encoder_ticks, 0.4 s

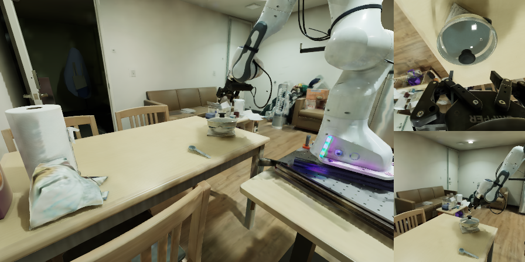R joints -11 23 -2 -131 -16 181 21, 633 -115 220, 45 -10 -89, 27 96 3, 81. Camera -137 706 406, 75 -58 -33, -61 -79 0
1926,2304,2028,561,1864,4106,2292,81

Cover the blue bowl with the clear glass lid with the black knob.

done
